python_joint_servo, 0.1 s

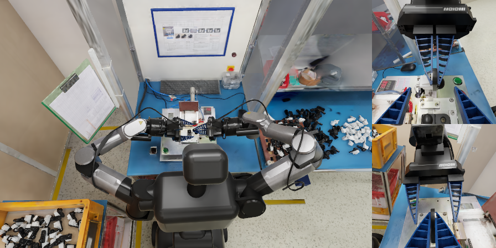R joints 26 -134 -28 -126 -33 -34 -42, 332 -29 284, 14 92 -38, 96 -4 26, 6. L joints -72 81 -59 -118 -25 -33 -6, 341 -9 266, 6 -95 -32, -97 3 -26, 62. Camera -161 46 1213, 50 -3 -87, -5 -100 0
right.servo_j([0.461, -2.346, -0.495, -2.195, -0.575, -0.597, -0.731])
right.gripper.move(0.006)
left.servo_j([-1.254, 1.411, -1.031, -2.062, -0.442, -0.578, -0.110])
left.gripper.move(0.062)

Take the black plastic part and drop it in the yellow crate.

right.servo_j([0.468, -2.349, -0.500, -2.195, -0.579, -0.596, -0.736])
right.gripper.move(0.000)
left.servo_j([-1.262, 1.402, -1.040, -2.064, -0.452, -0.569, -0.115])
left.gripper.move(0.063)
